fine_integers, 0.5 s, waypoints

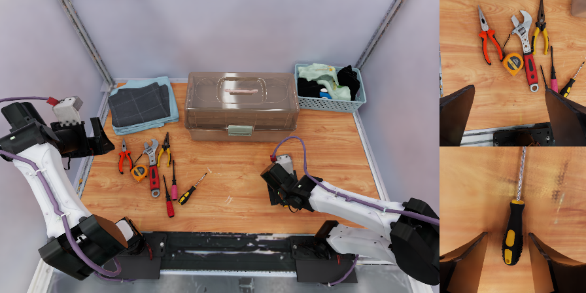R 172 -194 24, 50 -5 -87, 16 -98 15, 51. L 237 392 244, 66 -15 -74, 1 -98 20, 88. Camera -114 12 854, 50 2 -86, 2 -100 -2
17210,-19356,2448,29234,2940,7707,5068,23726,39173,24447,27643,1146,10313,8780

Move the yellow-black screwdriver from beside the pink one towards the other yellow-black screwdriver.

16765,-19162,7817,29332,1353,7435,5088,23724,39179,24440,27684,1241,10248,8780
